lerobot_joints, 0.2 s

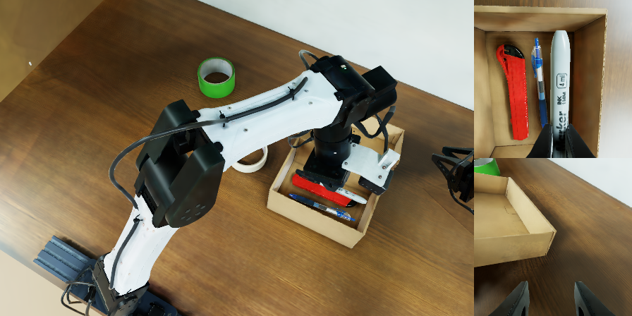R joints -7 133 93 -14 -62 -42, 535 -162 102, 38 85 -37, 88 -45 -14, 33. L joints -29 121 111 -77 15 58, 348 8 143, -10 -26 -96, -99 -3 11, 10. Camera 1 10 811, 41 23 -88, 49 -87 0
{"right_j1.pos": -6.7, "right_j2.pos": 132.5, "right_j3.pos": 93.4, "right_j4.pos": -13.7, "right_j5.pos": -62.4, "right_j6.pos": -41.6, "right_grip.pos": 34, "left_j1.pos": -29.5, "left_j2.pos": 121.2, "left_j3.pos": 111.4, "left_j4.pos": -77.3, "left_j5.pos": 15.3, "left_j6.pos": 58.1, "left_grip.pos": 10}

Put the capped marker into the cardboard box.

{"right_j1.pos": -6.7, "right_j2.pos": 132.5, "right_j3.pos": 93.4, "right_j4.pos": -13.7, "right_j5.pos": -62.4, "right_j6.pos": -41.6, "right_grip.pos": 34, "left_j1.pos": -29.2, "left_j2.pos": 122.0, "left_j3.pos": 110.7, "left_j4.pos": -77.6, "left_j5.pos": 16.3, "left_j6.pos": 58.3, "left_grip.pos": 0}
